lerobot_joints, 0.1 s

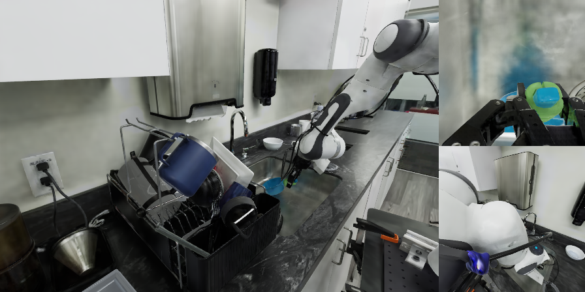R joints -61 54 17 -112 -17 175 -34, 492 -392 -62, 29 -2 -96, 4 100 0, 36. Camera 241 564 472, 54 -77 -34, -82 -57 -1
{"j1.pos": -60.7, "j2.pos": 54.4, "j3.pos": 16.7, "j4.pos": -111.9, "j5.pos": -17.1, "j6.pos": 175.1, "j7.pos": -34.3, "grip.pos": 40}

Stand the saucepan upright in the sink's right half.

{"j1.pos": -55.5, "j2.pos": 54.6, "j3.pos": 11.7, "j4.pos": -110.7, "j5.pos": -16.6, "j6.pos": 171.2, "j7.pos": -30.8, "grip.pos": 0}
